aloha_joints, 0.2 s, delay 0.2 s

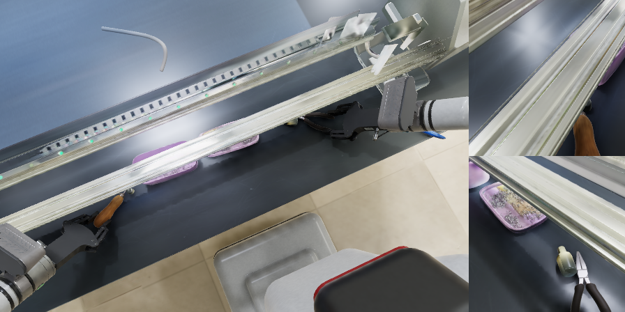R joints -5 101 -81 -106 -114 -78 127, 317 -219 21, 42 48 -77, 76 -65 0, 43. L joints -11 -88 55 54 107 97 -90, 321 374 24, 36 -54 -77, -84 -55 0, 27. Camera 207 90 716, 18 -8 -98, -40 -91 0
[-0.188, -1.530, 0.957, 0.935, 1.873, 1.689, -1.568, 0.41, -0.081, 1.769, -1.407, -1.843, -1.990, -1.369, 2.225, 0.66]

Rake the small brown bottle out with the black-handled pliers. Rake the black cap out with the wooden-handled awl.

[-0.306, -1.456, 1.023, 0.723, 1.869, 1.757, -1.342, 0.18, 0.075, 1.679, -1.429, -1.651, -1.843, -1.453, 2.007, 0.46]
